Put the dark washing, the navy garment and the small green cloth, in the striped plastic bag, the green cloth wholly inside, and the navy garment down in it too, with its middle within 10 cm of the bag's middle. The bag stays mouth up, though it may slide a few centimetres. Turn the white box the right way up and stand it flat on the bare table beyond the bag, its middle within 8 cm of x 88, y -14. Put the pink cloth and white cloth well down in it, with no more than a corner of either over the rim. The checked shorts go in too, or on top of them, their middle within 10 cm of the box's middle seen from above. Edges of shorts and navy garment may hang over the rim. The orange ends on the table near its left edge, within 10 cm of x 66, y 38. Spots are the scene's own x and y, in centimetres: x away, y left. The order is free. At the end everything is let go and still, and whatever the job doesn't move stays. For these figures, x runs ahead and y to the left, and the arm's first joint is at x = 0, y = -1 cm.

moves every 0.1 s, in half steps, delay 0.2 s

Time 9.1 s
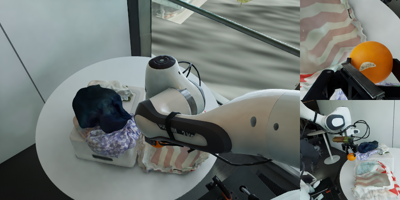C549 R508678353502600499441500419069e576569266

R525548434503536504490
R524560438503534504490
R523568442503532504490
R521574445503532504490
R514554458503524504490
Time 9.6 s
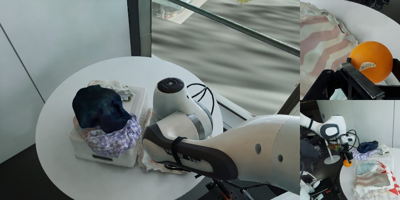C549 R512688344502600499427500432069e577570260

R509558465503520504490
R505564473503518504490
R502578471501516504490
R499566474498514502490
R497572476496512503490
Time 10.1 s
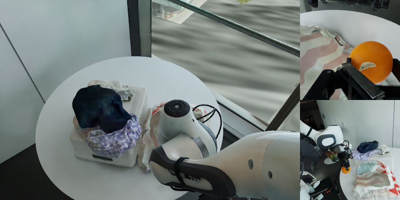C549 R516701339501600501419502442069e576570260

R496578478496514503490
R496590478496514503490
R498574482496512501490
R497574484494510501490
R494568493496508501490
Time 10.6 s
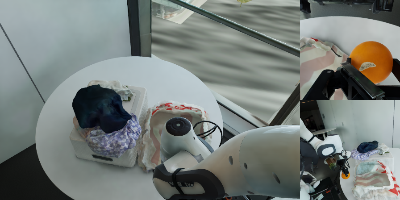C549 R517716335501600502415502447069e570569271

R495566495498506500490
R495562495496506501490
R494552493496506501490
R493544495496504501490
R493534497
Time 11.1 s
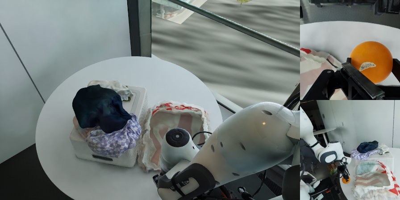C549 R518726334501600502414501449069e565569285

R492528500
R490524502
R491522506
R493522507
R493520507
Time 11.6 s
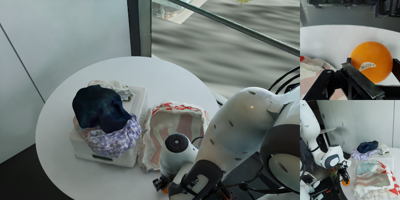C549 R518732332501600501414501449069e563571297

R493514506498504500520
R491508504498504500520
R491506504498504500520
R493504504498504500513
R493504506
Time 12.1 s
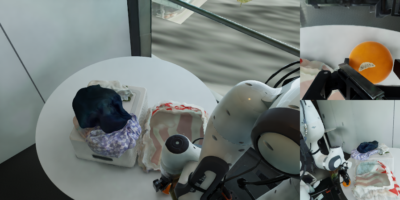C549 R518735333500600500414500450080e563572302

R495502505
R495500505
R496500503
hold
hold
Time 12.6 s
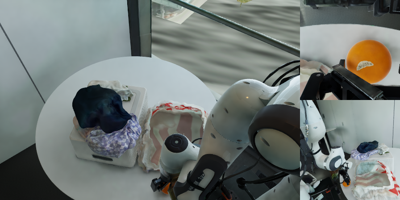C549 R517735333499600500413499451088e563573304

hold
R504500501
R504500501
R504500501
hold
hold
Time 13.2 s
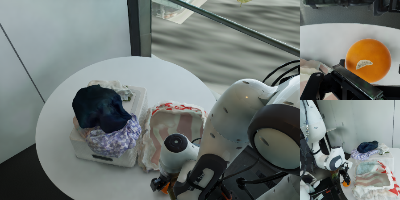C549 R517735333499600500413499451088e563573304

hold
hold
R500470500
R500442500
R501396504e516468292
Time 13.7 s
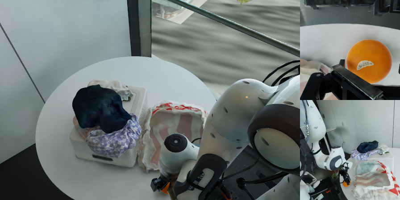C549 R517735333500600499413500451088e563572302

R506356511504494499500e541472234
R508322519508492500500e564484207
R503344514511490504500e561494251
R499340515513490505500
R502350522509490506500
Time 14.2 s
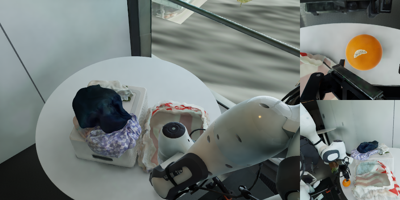C549 R515722334501600495412498453088e565569283

R500350531506492507500
R485352554502490512500
R473358567501486514500
R463376587499482516500
R456394603499478516500
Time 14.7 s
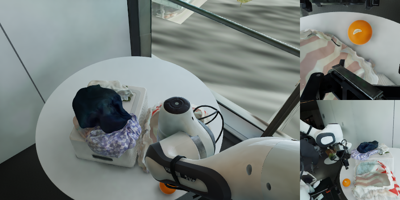C549 R512691341497600500415497448088e575571256

R457422607497478515500
R458444603497480513500
R457460597494480511500
R466478570493484507500
R466478570494484509500
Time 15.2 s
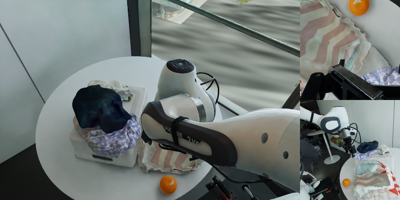C549 R506674355489599501420492440088e575570259

R464472573496484509500
R460464582496482511500
R469472568498486509500
R466476572498484511500
R465478579498482511500
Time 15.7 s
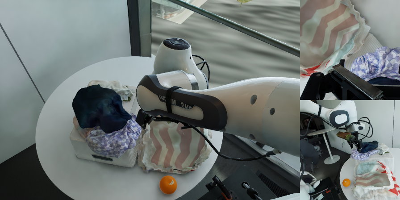C549 R499668367484599499426487434088e572568271

R459474588499480513500
R468480572498484511500
R465486577498484511500
R462488581498484511500
R455486591499482513500
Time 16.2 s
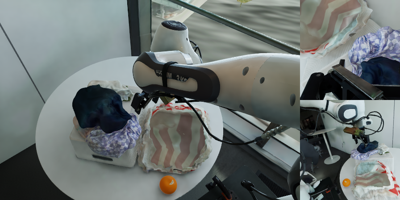C549 R493663379478598498432483429088e570568283

R464490575498484511500
R463496579499482513500
R460498584501482514500
R454498593501480516500
R463500577500484512500
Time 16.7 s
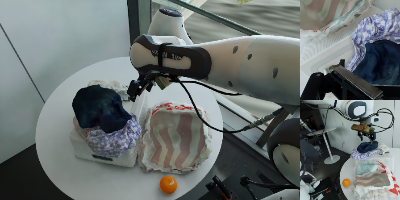C549 R487660391473596496438479424088e568570295

R460502582500484512500
R459504586501482514500
R452502596501480516500
R463504577501484514500
R460506582501484514500
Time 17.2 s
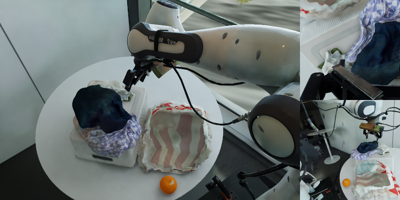C549 R481659404467594495446477419088e565574308

R459506586501482514500
R452504596503480516500
R459504578503484514500
R455510581503484516500
R452514583503482516500
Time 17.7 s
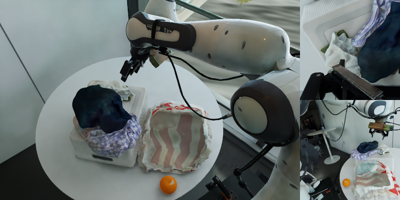C549 R475660418462592494453475415088e563580321

R445514591504480518500
R452512575501484516500
R453526577501484516500
R454534575503484516500
R456538572505486515500
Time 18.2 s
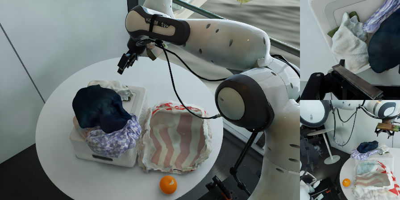C549 R469662430456590492461473412088e560591333

R458536566505486513500
R467526550502490512500
R472522541502490512500
R477518535502492512500
R480516531504492509500
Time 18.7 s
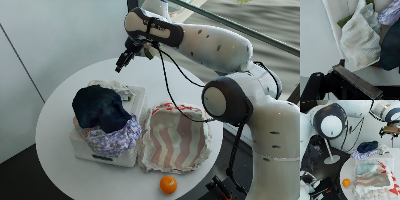C549 R464668440453588490467472410088e556602343

R481516528504492509500
R483514524504492507500
R482514522502492508500
R484514522502494508500
R484514522504494509500
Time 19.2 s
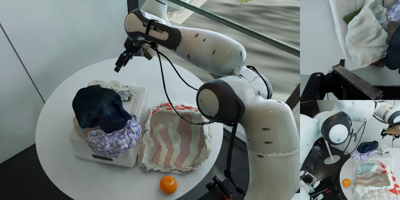C549 R462671443451587490470472409088e554608346

R488512519504494507500
R489508515504494507500
R490502512504496507500
R492500510501496506500
R493500507501496506500
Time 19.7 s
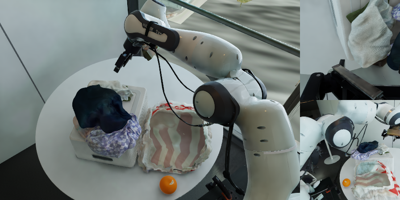C549 R461673445450586489471472408088e553612348

R493500507501496506500
R493502506501496506500
R495502505
R498502502
hold
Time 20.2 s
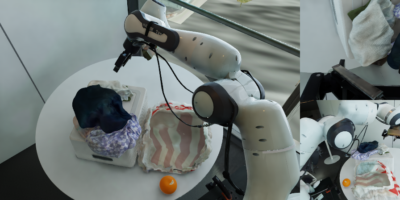C549 R460673446449586489473472408088e553613349

hold
R502496498
R500496498
R499498496
R499498496
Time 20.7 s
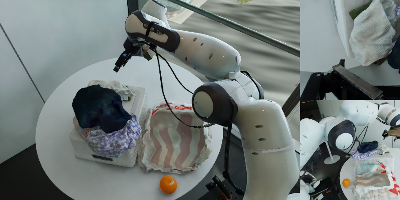C549 R460674447448585489474472408088e553615349

hold
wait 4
R489524494
R474548491
R459572490
R447586492
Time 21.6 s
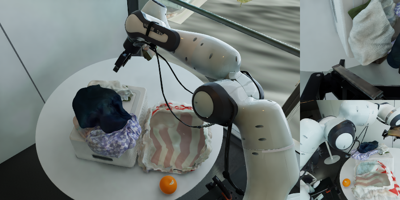C549 R459675446448585488474471408088e552615349

R451578498
R458574503
R469562506
R478554511506502499500
R484538511506502499500
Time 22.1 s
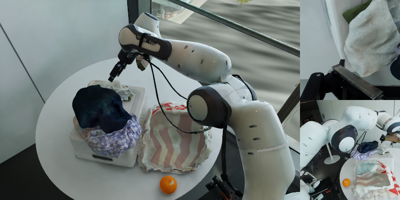C549 R452687443448584487475470408088e550619350

R486534513506502499500
R488530513506502499500
R488530513506502499500
R488530511506502499500
R488530511506502499500
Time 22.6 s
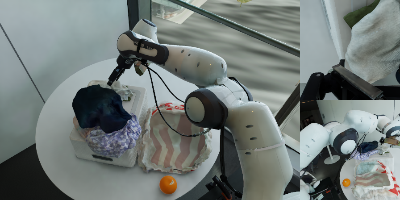C549 R450693443448584487474469408088e548622351

R488530511505500497500
R488530509505500497500
R488526511507500496500
R491520514508502498460
R493514516508502498460
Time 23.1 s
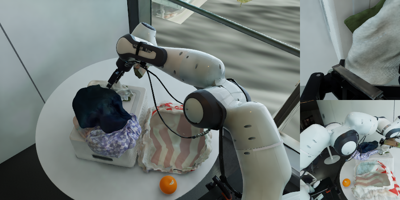C549 R449696442448584486475469408088e548623351

R495512515507502496460
R497512513505500497460
R497512513505500497460
R496510511505500497460
R496508511505502497460
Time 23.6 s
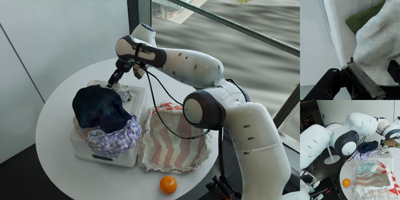C549 R448697442447584487474470408053e547624351

R498506509504502497460
R499504504502502498460
R500504502500502500460
R502504502
hold
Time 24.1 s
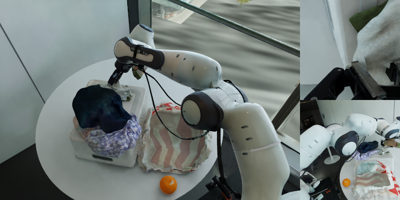C549 R448698444448585490474473407047e546625351

hold
hold
hold
hold
hold
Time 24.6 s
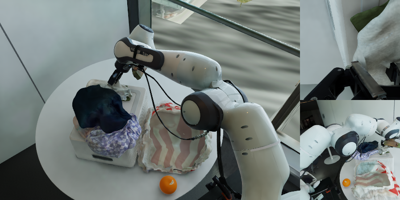C549 R448698444448585490474473407046e546625351

hold
hold
hold
R501498496
R499498496
R499498496
R499498496
R499498496
R499498496
R499498496
R499498496
R499498496
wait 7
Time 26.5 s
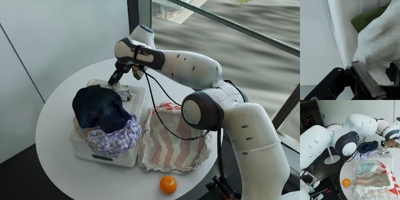C549 R448699444448585490473472408046e547625351

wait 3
R500498502
hold
hold
R500468502
R500440502505500503490
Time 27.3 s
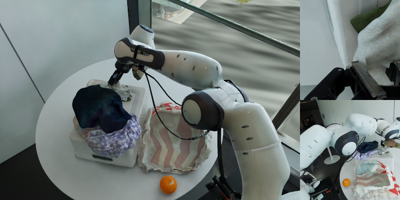C549 R448699444448585489473472408046e547624351

R500396502507502505490
R500364498507502507490
R501344494507504507490
R502338489507506507490
R503340487506506507490
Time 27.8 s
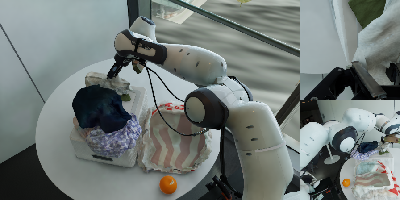C549 R448685446446584494474476406046e548619349

R503344485504506507490
R506348478503506505490
R506352472501504504490
R515366442498504498490
R523378416493504493490
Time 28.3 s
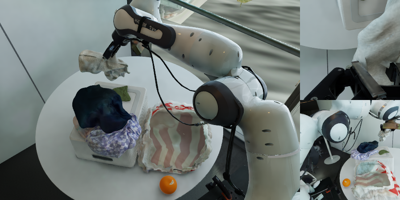C549 R448655446442582503472483406046e552605343

R530416398489504488490
R536448388487504484490
R540474388485506485490
R532490416487504488490
R534498415487504488490
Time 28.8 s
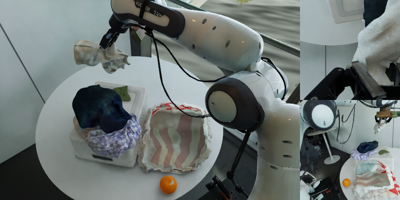C549 R451636433446584502470483406046e555592333

R533498412485504487490
R535498401485504485490
R527492421487504488490
R526488417490504490490
R527488413490506490490
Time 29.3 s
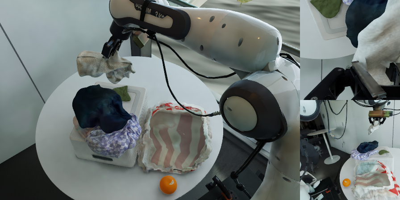C549 R457637416455589497467480408046e559582322

R531488402487506488490
R525488421490504490490
R524484419490504490490
R525484415492506491490
R526486407492506491490
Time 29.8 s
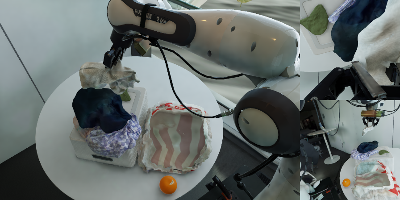C549 R461637404461592494465479409046e562577313

R519484425493506493490
R522482420494506493490
R523482416494506493490
R525482405494506493490
R519480425497504495490
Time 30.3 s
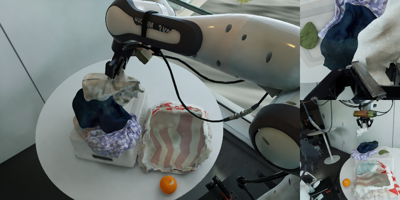C549 R466637390467594491462478410046e564572302

R518480421497506495490
R519480416497506495490
R521482406496506493490
R513480426499504494490
R514482421499504496490
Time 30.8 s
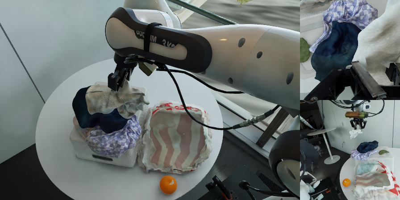C549 R471638376472595490459479411045e567569290

R513486416499506496490
R515492405497506495490
R509490425499504496490
R507496423499504496490
R508504421499504496490
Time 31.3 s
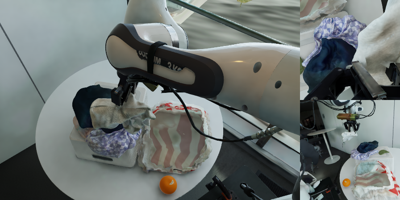C549 R477640361477597490456481412045e570568276

R508514412499506496490
R502506430
R501516436502504498490
R498526441
R496540440502504500490
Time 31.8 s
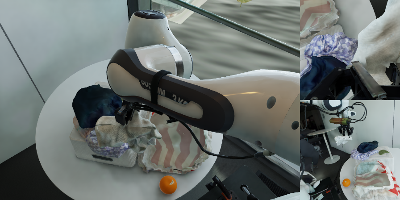C549 R481646348482598490454482413045e573569265

R488528453e517506474
R485534458
R482540461503502504490
R484552460500502502490
R481536469
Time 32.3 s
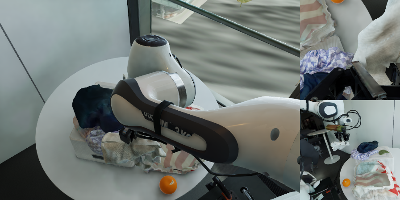C549 R485656340485598490452484414045e575570259

R478540472
R474544473
R472556471503502504490
R470540475
R468544476
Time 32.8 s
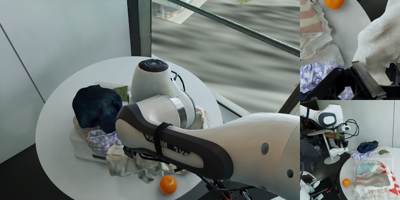C549 R487669335486599490451484414045e576570258

R465550477
R462562475
R461546479
R459550478497498505490
R457556478
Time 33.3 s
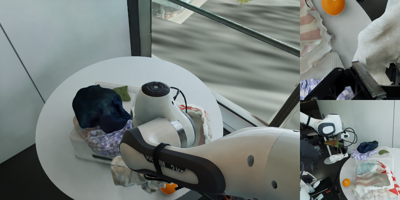C549 R490683332487599492450487415045e575570258

R456566476497498505490
R455550479
R453554479497498505490
R450560484497498505490
R447572482497500505490
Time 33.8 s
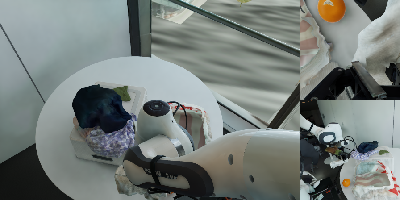C549 R492697329489599492449488415045e571569264

R448556484495500505490
R445560493495500505490
R444564505495500505490
R443576512497500505490
R444560507495500505490
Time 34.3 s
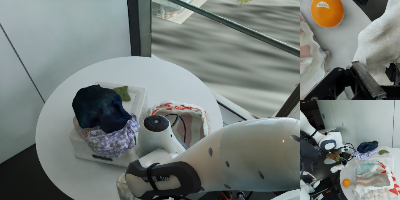C549 R492710327489599493449488415045e566569275

R441562510493500506490
R437556513493500507490
R434552518495500507490
R435546520493500507490
R435538520493502507490
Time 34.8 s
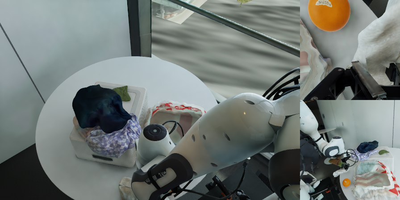C549 R492723329490599494450489414045e560571292

R436530517493502507490
R437524513495502507490
R439520511497500507490
R441516510499500506490
R443516512
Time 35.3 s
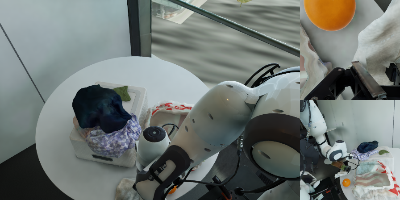C549 R491730331489599492450487415045e557574304

R445516511
R446516513
R447510511
R447506511
R447502511
